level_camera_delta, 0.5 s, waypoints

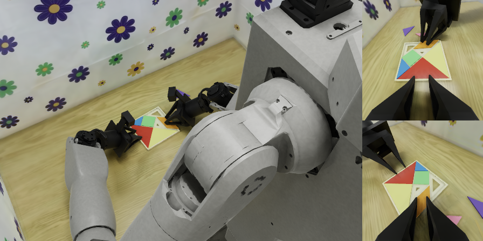R -42 1048 755, -79 61 0, 8 10 99, 19. L -148 1050 693, 64 56 52, 59 8 -81, 30. Camera 1068, 0 81 58, 100 0 0

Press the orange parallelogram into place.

R498503493500500500501 L500502498499499500501
